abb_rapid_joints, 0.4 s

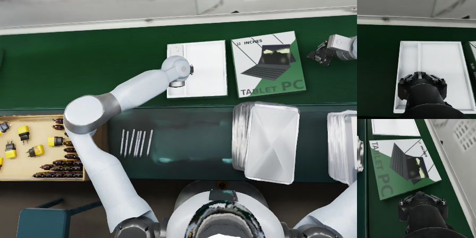R joints -149 -42 94 53 43 2 -51, 657 -354 67, 31 36 -88, 94 -23 24, 0. L joints 145 59 -91 -82 -147 21 -47, 625 156 36, 37 1 -93, 3 -100 0, 12. Camera 135 5 1192, 23 15 -96, 3 -99 -14
T_ROB_R: MoveAbsJ [-149.4,-41.5,93.7,53.5,42.8,1.6,-51.0], vmax, fine, tool0;
T_ROB_R: g_MoveTo 0.0;
T_ROB_L: MoveAbsJ [145.3,58.8,-90.9,-81.5,-147.2,21.4,-47.5], vmax, fine, tool0;
T_ROB_L: g_MoveTo 11.8;

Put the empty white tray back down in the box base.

T_ROB_L: MoveAbsJ [145.5,58.8,-91.0,-81.7,-147.0,20.5,-47.9], vmax, fine, tool0;
T_ROB_L: g_MoveTo 31.7;
